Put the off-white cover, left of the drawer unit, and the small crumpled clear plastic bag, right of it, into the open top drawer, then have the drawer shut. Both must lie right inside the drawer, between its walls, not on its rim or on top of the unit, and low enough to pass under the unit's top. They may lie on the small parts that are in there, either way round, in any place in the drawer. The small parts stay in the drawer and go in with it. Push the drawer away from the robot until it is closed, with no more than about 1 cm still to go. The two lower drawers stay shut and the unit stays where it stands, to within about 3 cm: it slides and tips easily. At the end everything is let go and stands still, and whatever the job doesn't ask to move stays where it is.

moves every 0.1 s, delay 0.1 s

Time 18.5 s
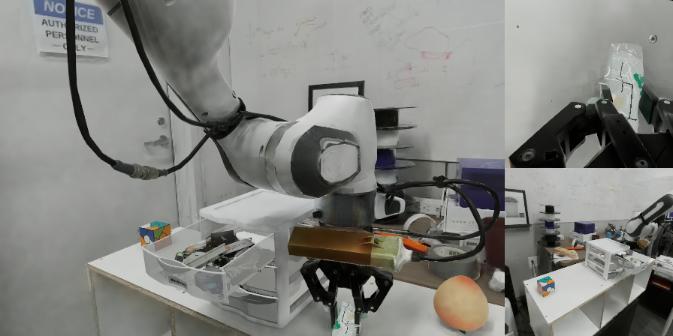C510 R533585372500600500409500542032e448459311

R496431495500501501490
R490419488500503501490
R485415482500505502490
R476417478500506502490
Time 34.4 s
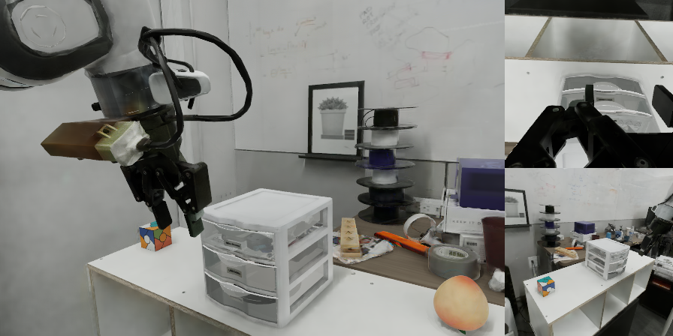C510 R473542366514597521418499558060e397417280

hold
hold
hold
hold
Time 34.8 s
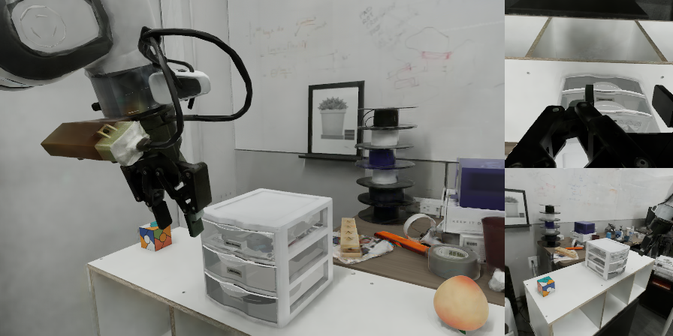C510 R473542366514597521418499558060e397417280

hold
hold
hold
hold
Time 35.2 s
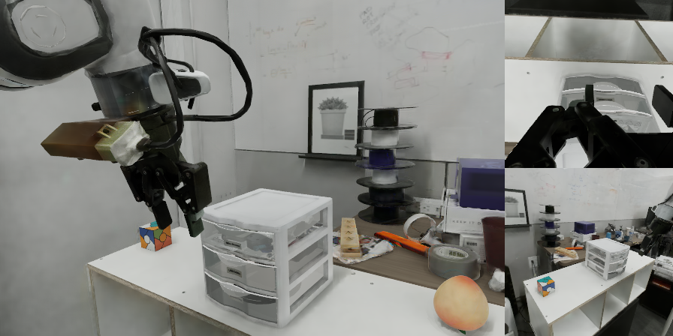C510 R473542366514597521418499558060e397417280

hold
hold
hold
hold
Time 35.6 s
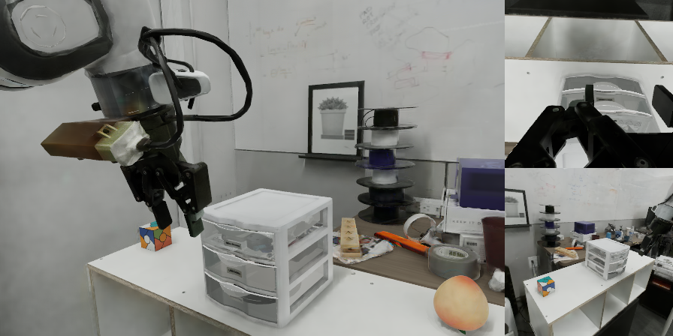C510 R473542366514597521418499558060e397417280

done
